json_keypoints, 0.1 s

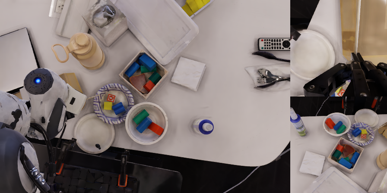R 349 117 99, -12 0 -99, 86 50 -10, 4. Camera 338 -153 1177, 8 1 -100, 17 -98 0
{"arm": {"points": [363.7, 116.4, 217.6, 339.0, 110.7, 99.7, 359.2, 122.6, 97.3]}}

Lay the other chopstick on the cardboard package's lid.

{"arm": {"points": [347.9, 156.6, 219.1, 329.9, 151.1, 100.2, 347.3, 161.8, 98.8]}}
